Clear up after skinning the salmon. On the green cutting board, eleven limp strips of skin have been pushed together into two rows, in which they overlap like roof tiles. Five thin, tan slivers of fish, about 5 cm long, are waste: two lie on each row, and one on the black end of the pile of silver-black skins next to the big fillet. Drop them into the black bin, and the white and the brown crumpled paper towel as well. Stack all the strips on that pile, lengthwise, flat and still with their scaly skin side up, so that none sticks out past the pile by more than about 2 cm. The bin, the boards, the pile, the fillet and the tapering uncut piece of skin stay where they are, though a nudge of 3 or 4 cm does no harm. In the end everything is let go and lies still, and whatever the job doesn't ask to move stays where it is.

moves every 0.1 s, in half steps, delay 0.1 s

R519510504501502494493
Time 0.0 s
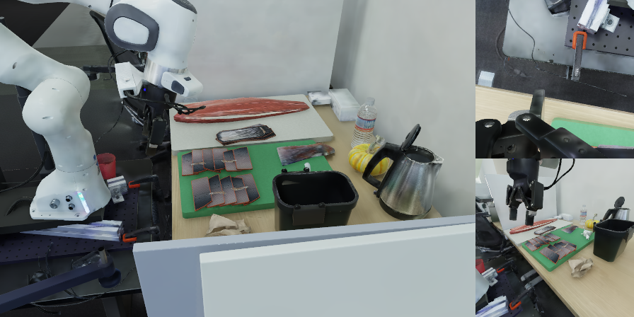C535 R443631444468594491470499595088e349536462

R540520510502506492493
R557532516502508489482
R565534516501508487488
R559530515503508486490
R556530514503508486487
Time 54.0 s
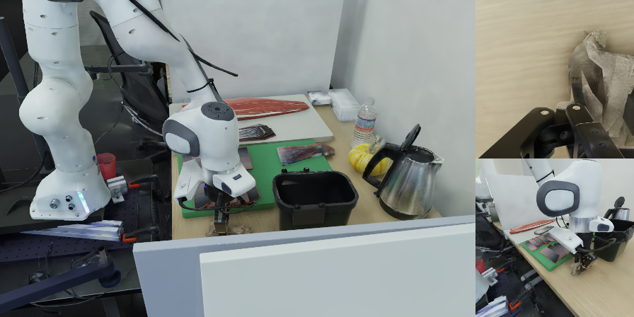C535 R490683425500600500507500600034e418534461

R498502501500500500466
hold
hold
hold
R498474501
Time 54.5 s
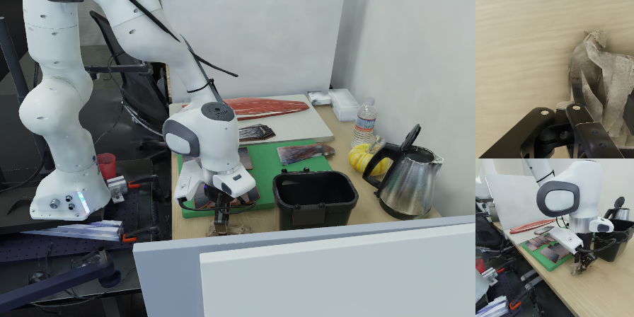C535 R490683425500600500507500600034e417533461

R498448501500498500490
R502406499500496500490
R501386497500494500490
R501380497
R499384498500496500490
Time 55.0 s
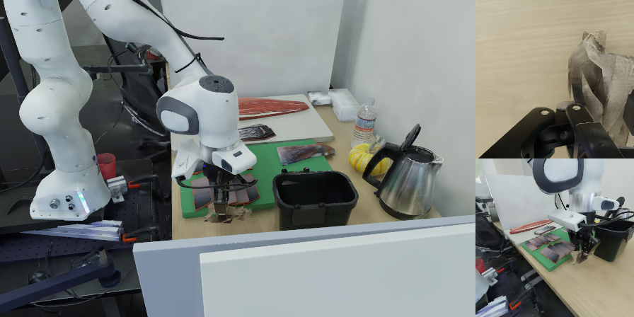C535 R490665425500600500504500600034e402529461

R505386497499494503490
R510386496
R531412497498496501490
R546440495
R563474496500496500490
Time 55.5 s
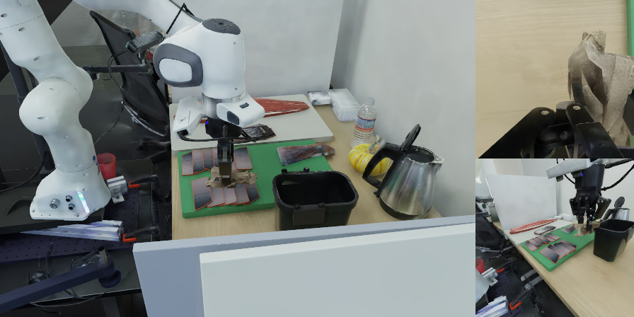C535 R494639425500600500499500600034e389527462

R569484497
R572490497500496500490
R569492497
R572492497500498500490
R573492496500496500490
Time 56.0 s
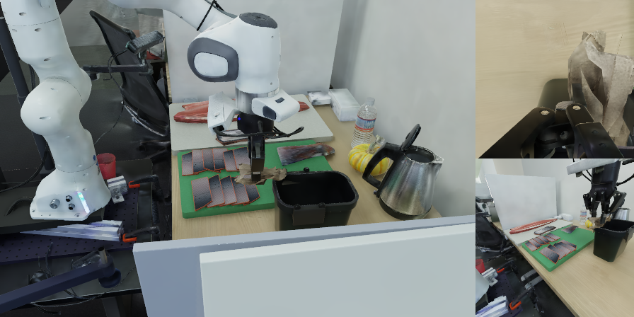C535 R511637425500600500496500600034e404529462

R571492496
R569492497502498499490
R569492497500496500490
R566492496
R541492498
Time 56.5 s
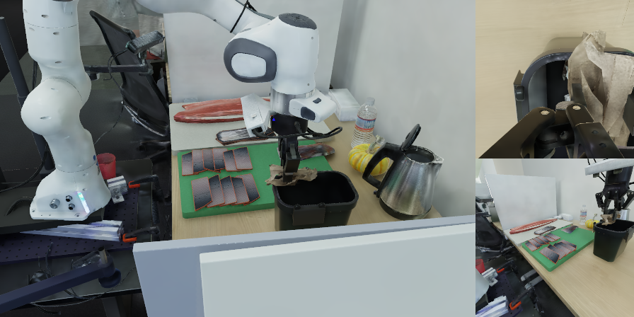C535 R529637425500600500493500600034e419534463

R531490497
R531490497502498499490
R537492498
R530496495
R521490496
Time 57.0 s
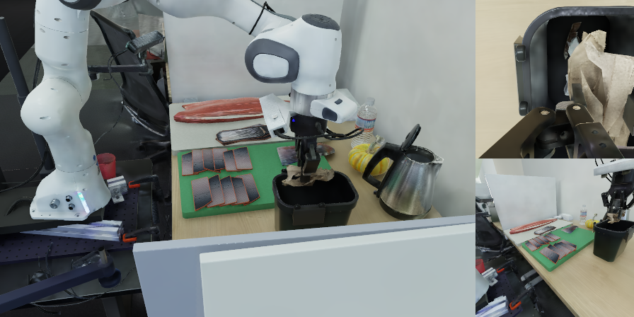C535 R537638424499600500492500600034e427538463

R518488498
R518492498
R517494497
R517492497
R513490499
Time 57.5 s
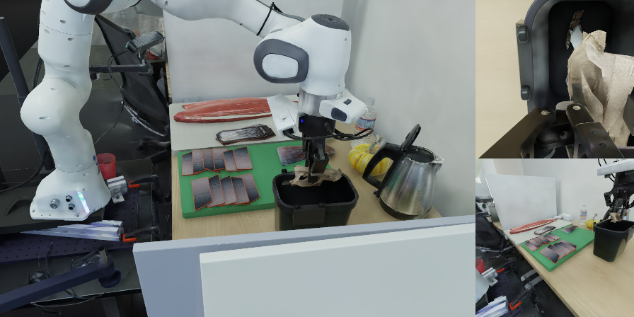C535 R542637424499600500492500600034e431541462

R509490499500498500537
R503492498500498500537
R502492496499500498537
R501492497499500498528
R502492499499500498518
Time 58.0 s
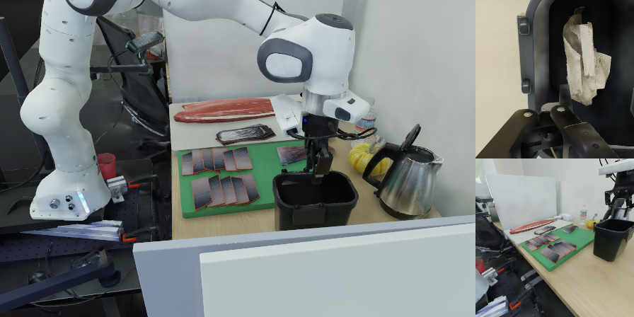C535 R543637424499600500491500600056e432541462

R502492499500500500509
R501494497
hold
hold
hold
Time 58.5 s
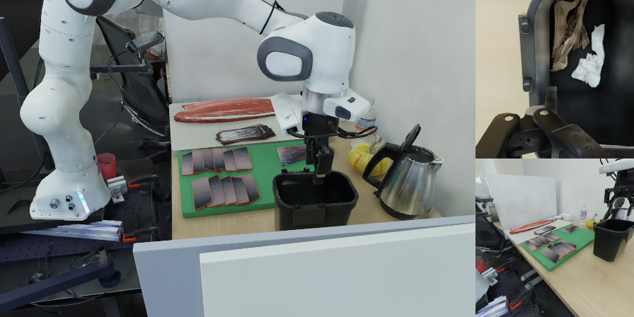C535 R543636424499600500491500600070e432541462

hold
R495500529500488500484
R488500560500476500484
R485498566499478498486
R486500556499478498485
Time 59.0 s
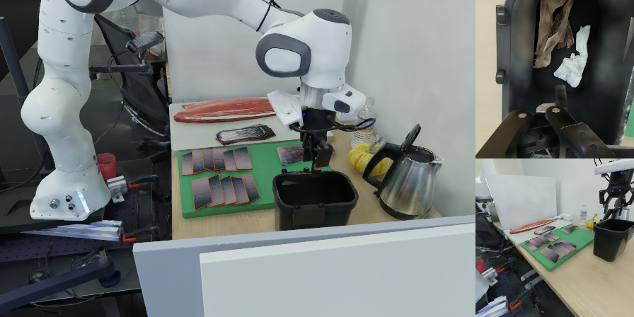C535 R542636432499600500480500598056e430540464

R486504556500474500488
R486506568500474500476
R486506568500474500484
R485510562502474499488
R486514563502474499495
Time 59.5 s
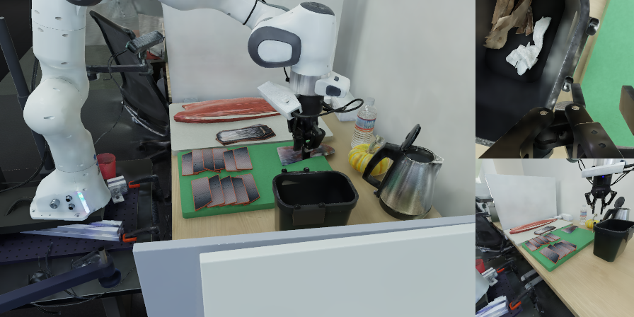C535 R539637449499600500457500590032e425537467

R485516566499474498500
R484516565499474498500
R486520561500474500500
R485522559500474500500
R487520562500474500500
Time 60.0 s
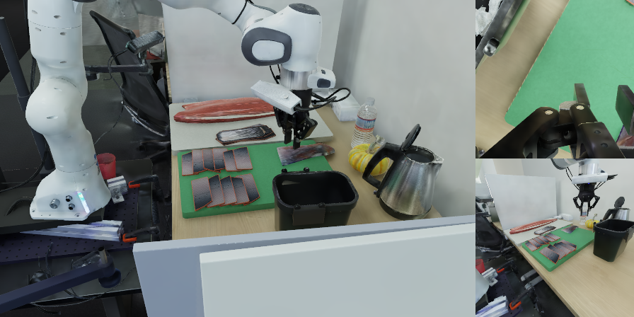C535 R535642466499600500436500576029e422535470

R487520565502474499500
R486520561502474499500
R486520561502474499500
R486520563500474500500
R487520565499474498500
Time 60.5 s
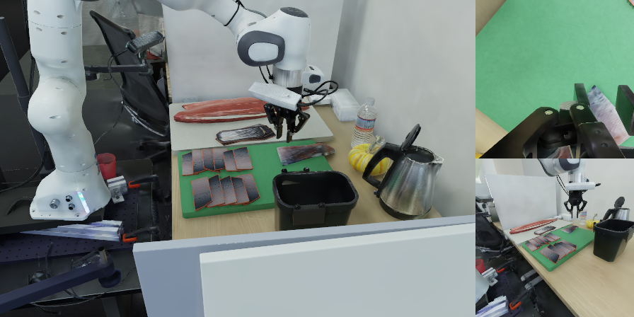C535 R532648483499600500418499558029e422535473

R489522561499474498500
R489524561500474500500
R489522561500474500500
R489520561500474500500
R487520562500474500500
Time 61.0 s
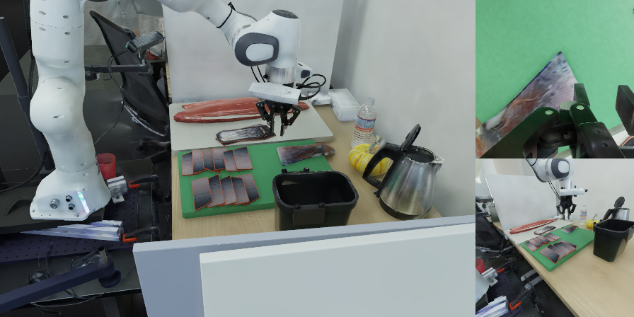C535 R529653500500600500406500535029e423536477

R489522561500474500500
R490522563502474499500
R490522563502474499500
R489520561500476500500
R489520561500474500500
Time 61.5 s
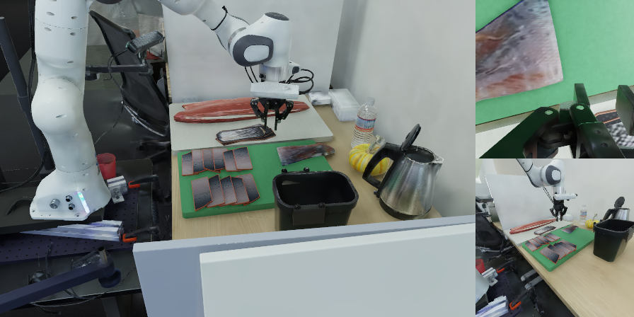C535 R525659517500600500401500510029e425538481

R490520563500474500500
R490522563500474500500
R491520557500476500500
R493516549500480500500
R495512534500486500500
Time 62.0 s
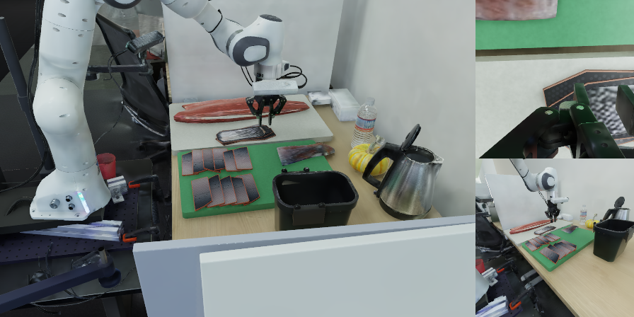C535 R522664534499600500401499486029e429541486

R497506518500492500500
R498506515500492500500
R499504517502492499500
R498506523500492500500
R496506517500494500500
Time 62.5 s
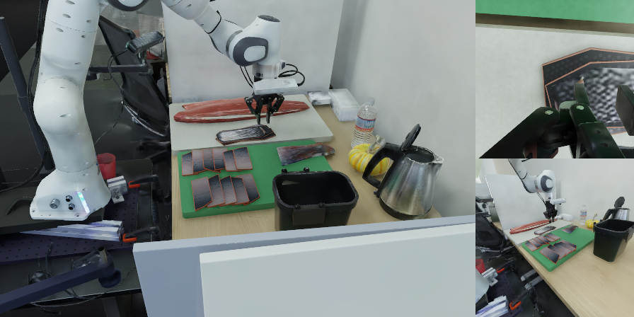C535 R521666539500600500403500477029e430543487

R499504513500496500500
R498504511500494500500
R500504514500494500500
R498506515500496500500
R498502508
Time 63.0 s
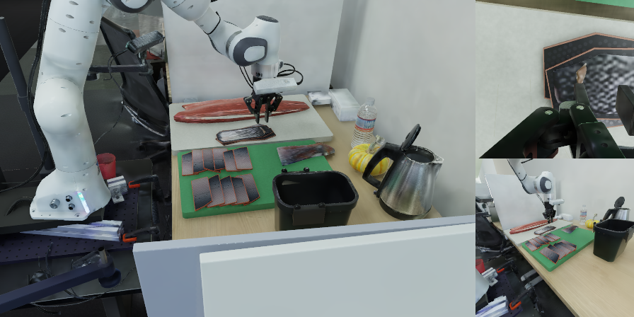C535 R521668543500600500404500472029e431544489

hold
hold
hold
R503508501500488500500
R505516504500476500500
R507526507500470500500
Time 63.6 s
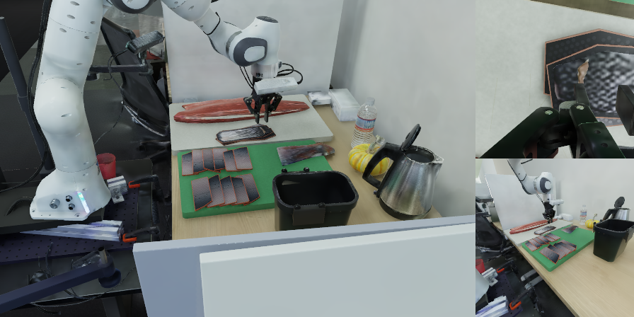C535 R521669544500600500406499466029e432544489

R509526506500466500500
R505514504502480499500
R504510502
R501514502500498500500
R499518503
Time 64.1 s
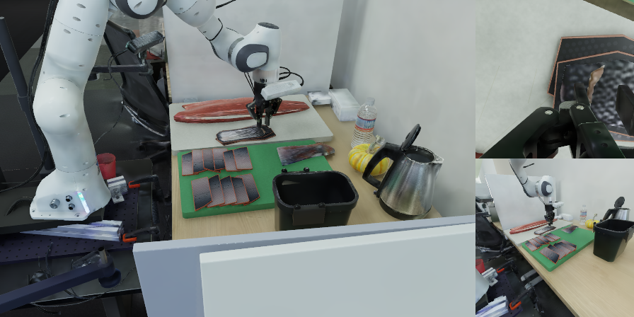C535 R522673545500600500414500450029e435547489

R501518502500496500500
R501514502
R501514502500496500500
R503512501
R501506502500498500471
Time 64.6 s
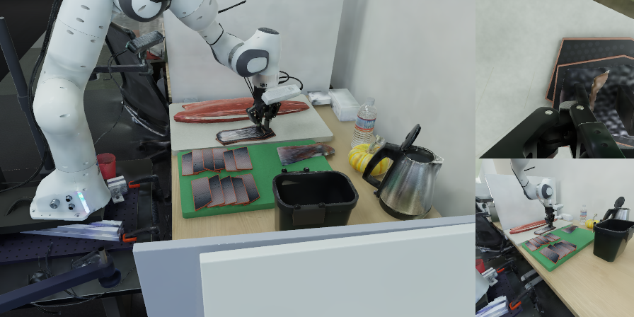C535 R522677545500600500415500447029e437549490

R501502502500500500471
R500500500500500500473
R500500500500500500484
R500500500500500500490
R500500500500500500490
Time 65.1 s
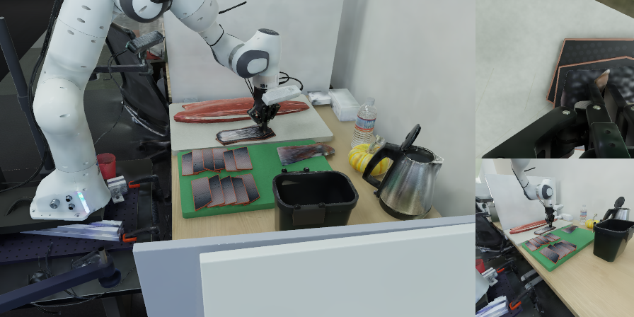C535 R522678545500600500415500447010e437549490

R503480482500500500490
R505460466
R505430440
R503416434
R505412429
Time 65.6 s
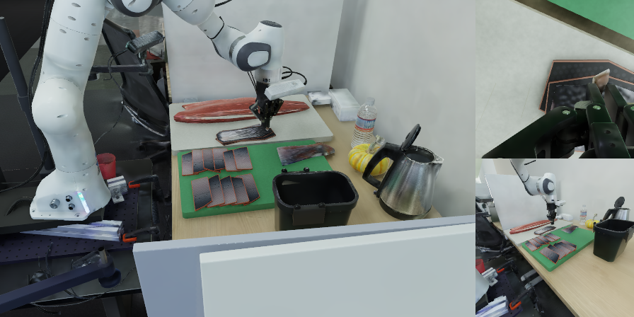C535 R524668537500600499415500447010e432544486

R505416429
R505422433
R506422435
R504438443
R503452448
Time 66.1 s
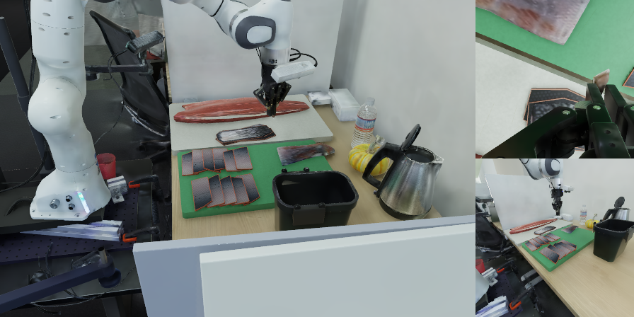C535 R526646518500600499415500447010e422536479

R505470447
R506472442
R507480436
R505488437
R506498435
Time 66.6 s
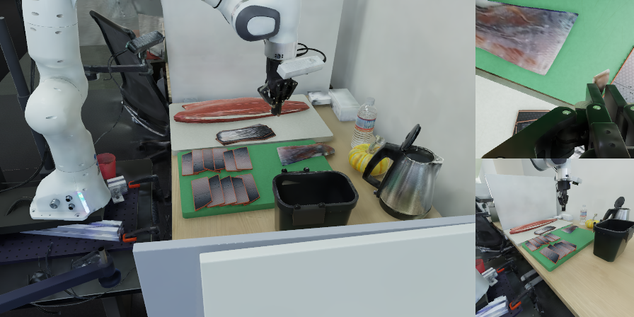C535 R528638502500600499415500447010e418534475

R505500433
R507498436
R508498438
R509500435
R508500434
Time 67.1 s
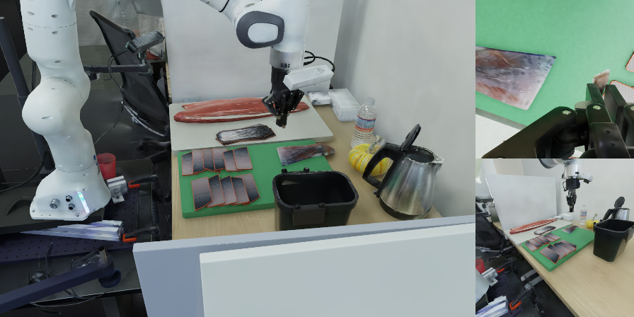C535 R531638484500600499415500447010e417533472

R509500435
R510500437
R510500437
R510500437
R510500437
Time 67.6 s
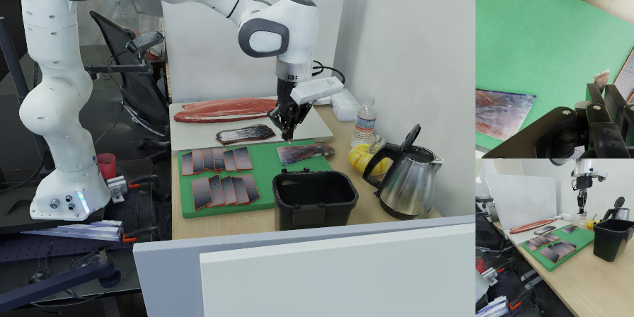C535 R533638466500600499415500447010e419534468

R509500435
R509500435
R510500437
R510500437
R512500436
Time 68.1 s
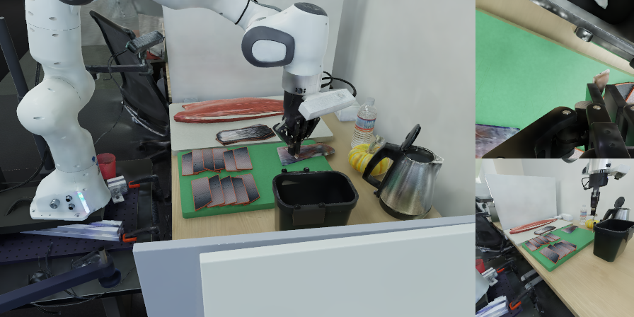C535 R535638448500600499415500447010e422535464

R512498436
R510498441
R505500466
R506500475
R506500475
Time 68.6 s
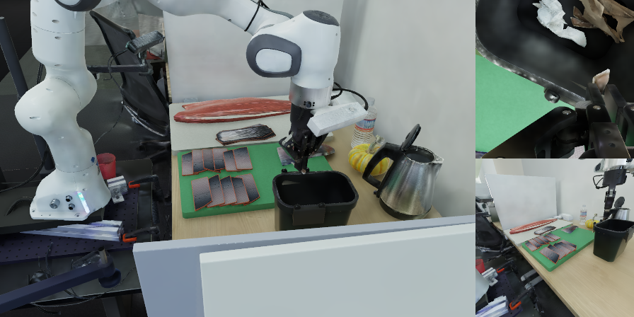C535 R537638434500600499415500447010e425537461

R505500466
R503500475
R505498485
R504498488
R503502486
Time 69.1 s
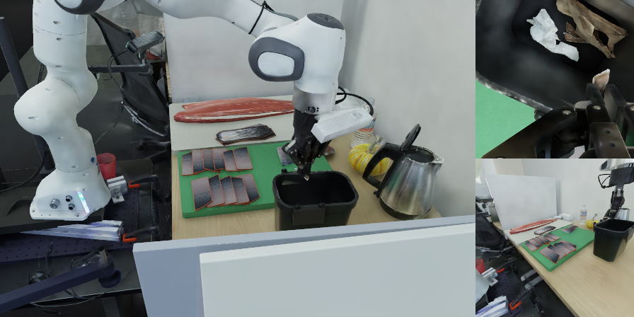C535 R538638427500600499415499447010e427539459

R501502487
R502500489
R502498489
R501498494502500499520
R500500500502500499520
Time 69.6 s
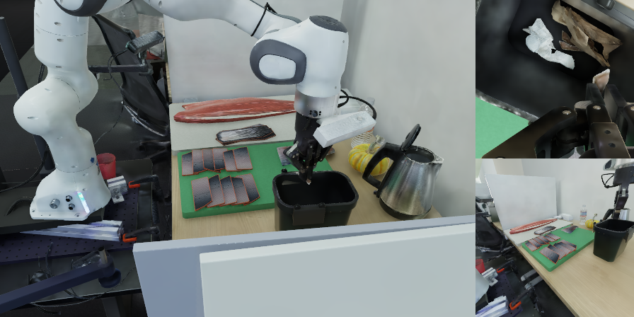C535 R539638424500600499415500447010e428539458

R502500503500500500520
R501500502500500500510
R501500502
hold
hold
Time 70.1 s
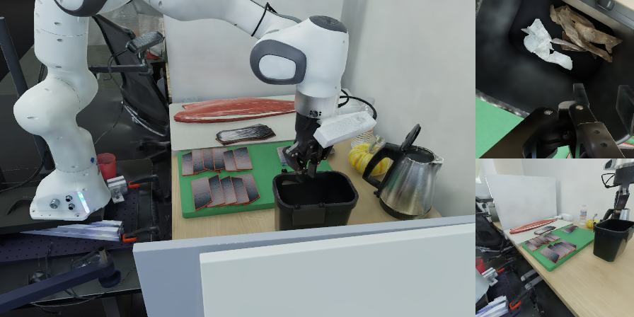C535 R539638424500600499415500447030e428539458

hold
hold
hold
R491500523501504502508
R481500545501506502508
R470498564499508503522
